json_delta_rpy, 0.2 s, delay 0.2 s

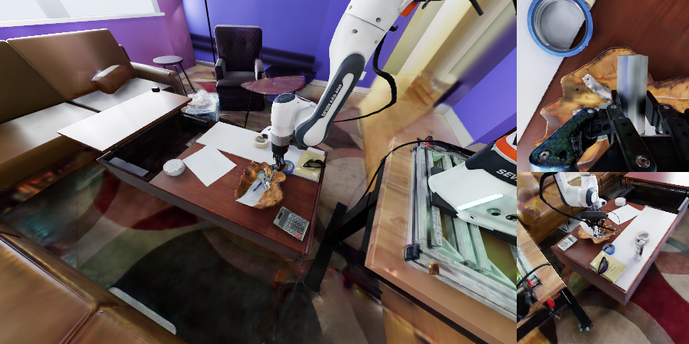R 534 35 128, -8 -5 -100, -71 71 2, 30. Camera 327 517 686, 37 -54 -76, -80 -60 4

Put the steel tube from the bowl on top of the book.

{"arm": {"position": {"x": -7.7, "y": -24.5, "z": 0.0}, "rotation": {"roll": -0.4, "pitch": 0.5, "yaw": -2.0}, "grip": 0.00}}
